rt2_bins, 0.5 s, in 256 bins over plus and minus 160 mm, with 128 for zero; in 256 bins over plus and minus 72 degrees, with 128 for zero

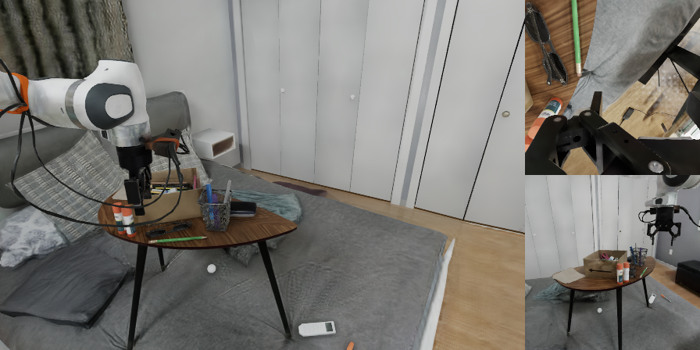R 433 89 179, 0 0 -100, -84 -54 0, 81. Camera -67 -478 567, 83 39 -41, 42 -91 -2

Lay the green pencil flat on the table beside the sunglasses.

1 128 128 128 128 128 128 23
